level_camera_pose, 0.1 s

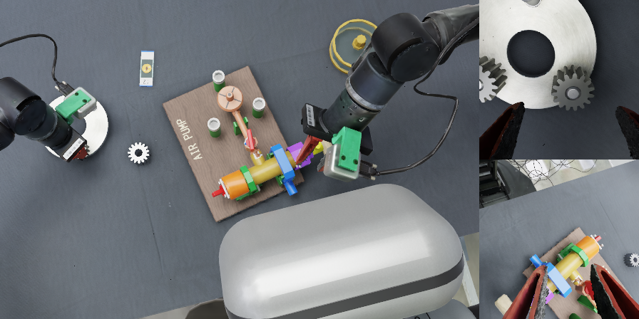R 112 792 142, -40 77 -49, -91 -32 24, 29. L -322 963 203, 1 100 -1, 76 -1 -65, 67. Camera 1037, 0 98 17, 100 0 0
R528698286460577451409468524029 L420741301501600499576499435067

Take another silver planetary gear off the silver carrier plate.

R528698286459577451409468524030
